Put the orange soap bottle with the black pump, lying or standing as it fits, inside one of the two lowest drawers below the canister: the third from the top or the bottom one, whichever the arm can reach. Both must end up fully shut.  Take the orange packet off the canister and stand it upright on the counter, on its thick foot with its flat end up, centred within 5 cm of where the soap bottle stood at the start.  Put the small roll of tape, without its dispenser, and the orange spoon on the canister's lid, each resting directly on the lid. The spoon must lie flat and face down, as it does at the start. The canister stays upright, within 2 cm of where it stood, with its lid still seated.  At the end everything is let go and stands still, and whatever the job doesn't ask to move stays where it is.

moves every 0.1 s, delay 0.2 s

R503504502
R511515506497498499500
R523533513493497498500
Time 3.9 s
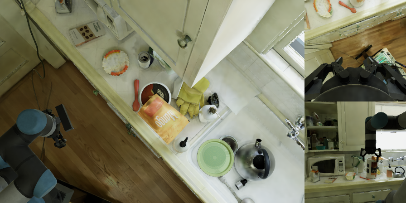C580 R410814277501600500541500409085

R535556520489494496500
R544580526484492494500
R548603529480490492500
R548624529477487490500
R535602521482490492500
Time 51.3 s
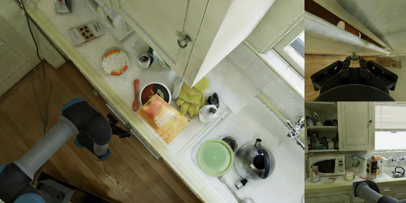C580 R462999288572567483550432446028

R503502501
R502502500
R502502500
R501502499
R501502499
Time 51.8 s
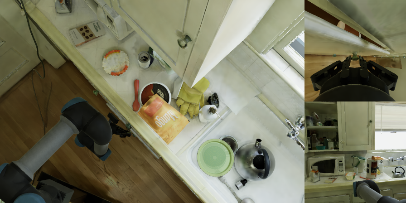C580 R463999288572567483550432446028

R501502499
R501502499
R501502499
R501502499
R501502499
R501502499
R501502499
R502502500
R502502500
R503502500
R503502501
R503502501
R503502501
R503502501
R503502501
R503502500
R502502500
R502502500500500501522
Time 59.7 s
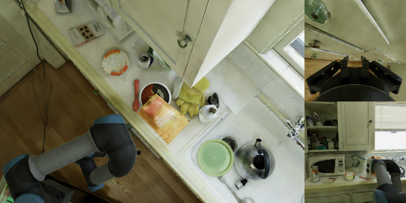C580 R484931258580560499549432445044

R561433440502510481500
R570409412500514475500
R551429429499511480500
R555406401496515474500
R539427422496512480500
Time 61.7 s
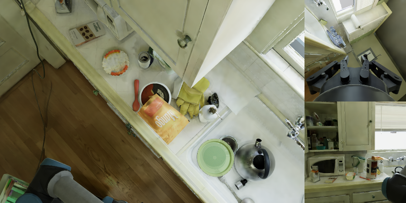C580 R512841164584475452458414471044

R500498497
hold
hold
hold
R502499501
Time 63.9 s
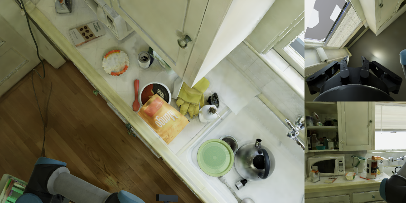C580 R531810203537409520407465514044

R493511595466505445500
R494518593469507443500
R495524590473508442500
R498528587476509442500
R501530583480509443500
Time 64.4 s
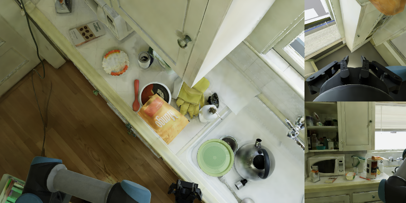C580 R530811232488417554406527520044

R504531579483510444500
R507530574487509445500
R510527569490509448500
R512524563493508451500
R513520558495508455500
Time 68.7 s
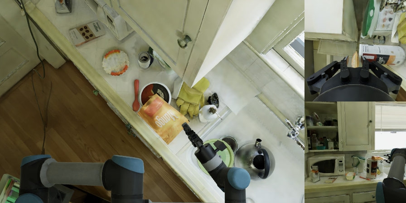C580 R529822284440485579497599516044

R494499510500500500460
R495499509500500500460
R496499507500500500460
R497500505
R498500504500500500471
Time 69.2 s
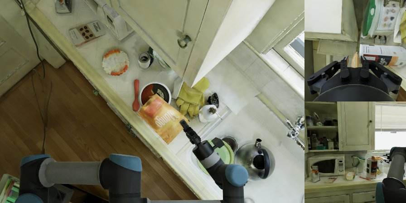C580 R528822286440485579497599516029

R499500503500500500485
R499500503500500500495
R499500502
R500497502
R500495501
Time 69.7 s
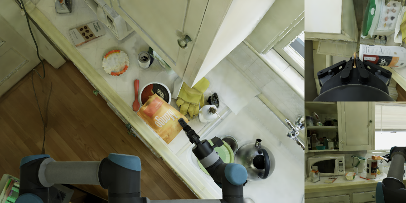C580 R527822287440485579497599516003

R500489500
R500484500
R500479500
R500477499
R500482499
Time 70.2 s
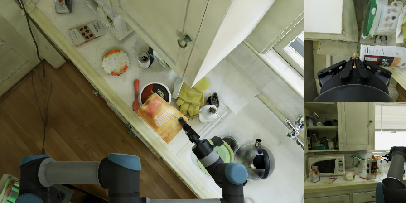C580 R527819287441485579497599516003

R501487499
R501492499
R501495499
R501497499
hold
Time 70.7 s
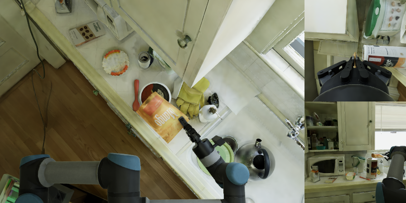C580 R527815287440485579497599516003

hold
hold
hold
R500502499
R500502499
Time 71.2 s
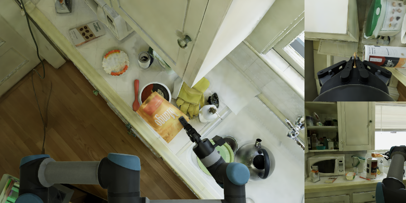C580 R527814287440485579498599516003

R500503499
R500502500
R500502500
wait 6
R499499500500500502497
R497494498499500506497
R493487496498500512497
R489477492497499520497
R484465489496499529497
R481452486496498537497
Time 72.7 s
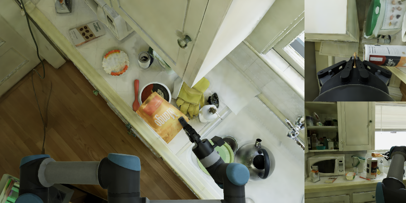C580 R526814286442482579490598515003

R480441484496498545497
R481431481496497552497
R484424479496496559497
R490418477497495565497
R497416475499494570497
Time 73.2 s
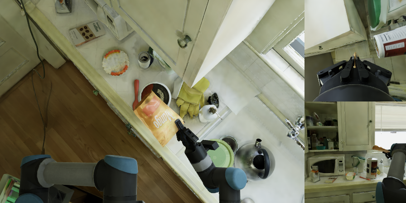C580 R521799282453461579448585511003

R505416473501493574497
R514420471503492577497
R522428469506491579497
R530438468508491580497
R536451467511492580497
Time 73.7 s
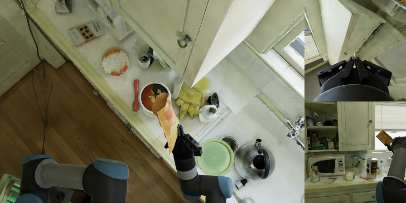C580 R522776274488437577403525505003

R539466466514492580497
R541482465516493578497
R539498465518494576497
R536513466519496573497
R530526467520497569497
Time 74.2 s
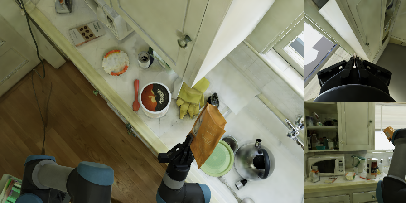C580 R534765264537438570417444494003

R524536469520498565497
R517543472520499560497
R510547475519500554497
R504546479517501547497
R500542483514502539497
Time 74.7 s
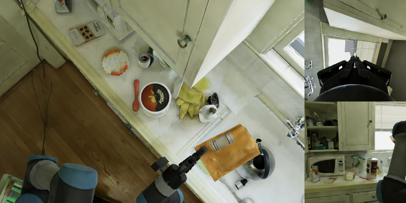C580 R543775255571464561472407477003

R497535487511502531497
R496525491508502521497
R496514494505501513497
R497506497503501507497
R497500498501500503497
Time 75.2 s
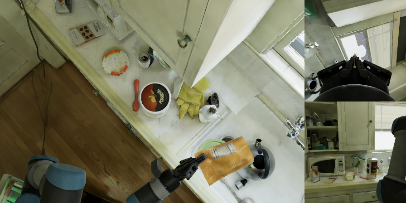C580 R543788251581484556506407464003

R498497499
R498495499
R498495500
R498495500
R499496500
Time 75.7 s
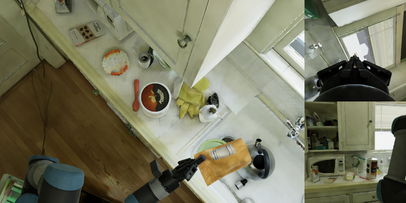C580 R543789250582486556509407463003

R499497500
hold
hold
hold
R502501500501500501497
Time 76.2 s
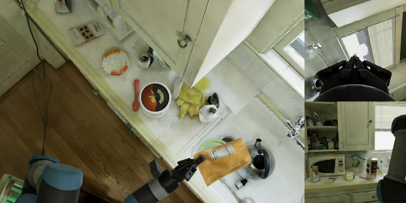C580 R542788250582485556508407464003

R505502501502501503497
R510504501504501506497
R517506502506501510497
R523508504508502515497
R530512506510502519497
R535516507512503524497
R539520509514504527497
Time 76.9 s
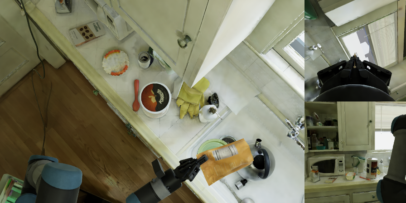C580 R547789250584490554516411458003

R541525512515505531497
R542530514515506534497
R541535517515508537497
R538541519515509540497
R534545522514510541497
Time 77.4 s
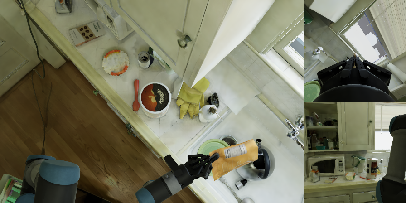C580 R558796253586509550539427445003

R528549524513511543497
R521552526511512544497
R513554527509513544497
R504555527506514544497
R495554527504515544497
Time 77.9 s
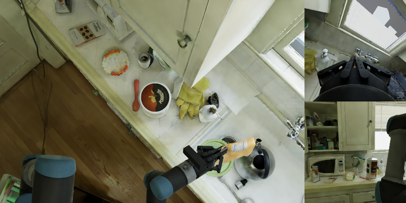C580 R568811259581540544559458431002

R486553526501515543497
R478550525499516542497
R471546523497515540497
R465541521495515538497
R460536518493514535497
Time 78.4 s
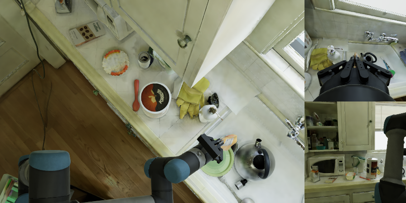C580 R565827267561572534559487420002

R457531515492513533498
R456526513491512530498
R456520510490511527498
R458516508490510524498
R461511506491508520498
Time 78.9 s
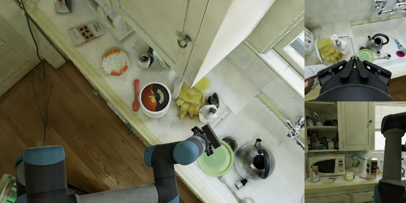C580 R553838271535591521549501413002

R466508505492507517498
R473504503493505513498
R480502503495503509498
R487500502496502505498
R493499502498501503498
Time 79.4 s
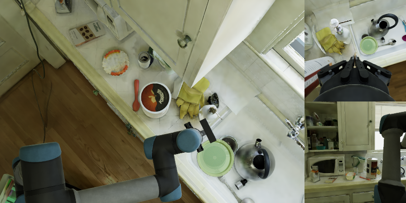C580 R542841272519598511542502409002

R497499502
R499498501
R500498501
hold
hold
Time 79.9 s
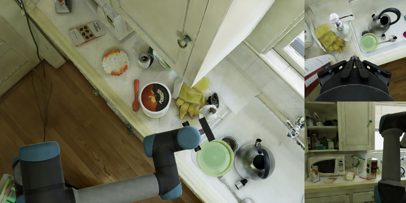C580 R541841273516598509541502409002

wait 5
R500507500501501501498
R501513500501502503498
R501516500502502503498
R501515499501502503498
R501512499501501503498
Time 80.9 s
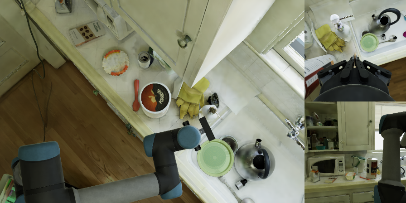C580 R541842273515598510541503409002

R501512499
R501513499
R501512499500500501540
R501512499500500501540
R500510498500500501540
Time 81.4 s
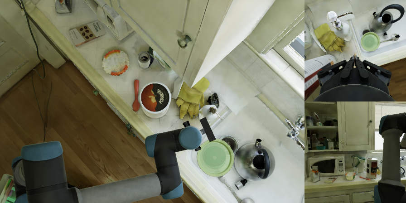C580 R541844273514599510540504408002

R500509498500500501540
R499509498500500501528
R499508498500500501513
R499502498
R499495498
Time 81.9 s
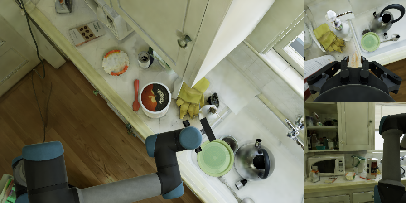C580 R541845273514598510540504408042

R499488499
R500482499
R500477500
R501473500
R501471500
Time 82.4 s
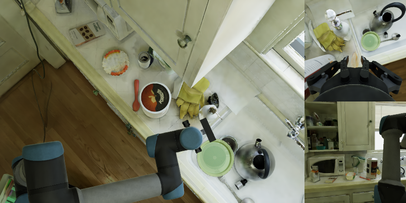C580 R541844273513599510540504408044

R501475500
R501481500
R501486500
R501490500
R501492500
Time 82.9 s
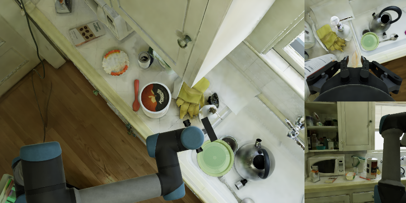C580 R541839273512599510540504408044

R500493500
R500493500
R500495500
R500497500
hold
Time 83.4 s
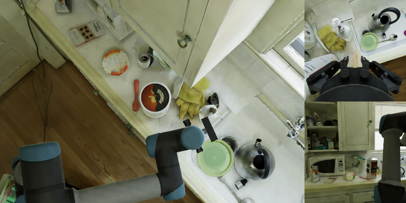C580 R541837273513599510540504408044

hold
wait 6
R496494512500496498500
R484475544501485491500
R462446589501469481500
R463449584501471482500
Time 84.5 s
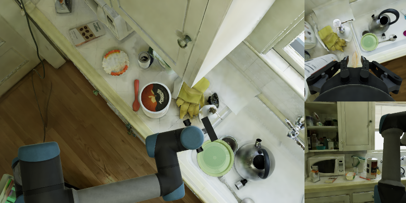C580 R541835274514598511542504409044

R436423619501457473500
R447438593501466478500
R417415619502455470500
R431433591502465477500
R401413610503456470500
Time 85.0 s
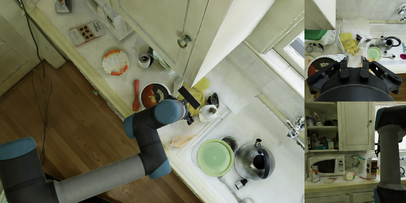C580 R527817304531593520571492430044

R420433582502466477500
R397419590503460471500
R419438566502470478500
R408433565503469476500
R419443552503474480500
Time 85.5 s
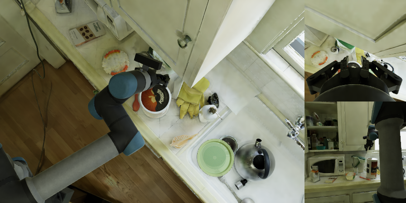C580 R502794332544582538588471462044

R439458537502481485500
R459473523502487490500
R476486512501493495500
R487493506500497498500
R493497503
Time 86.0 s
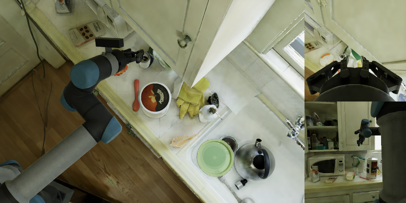C580 R483780345547573549588457480044

R496499501
R498499501
R499499500
hold
hold
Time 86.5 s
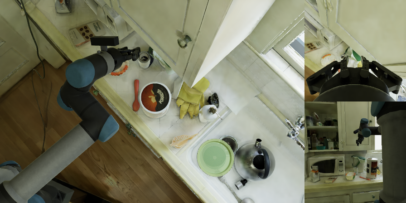C580 R481780345547573550588456481044

R505521501497500503500
R513577503488499511500
R518652500477498522500
R517644500478498521500
R512618498482499517500
R505655488476498523500
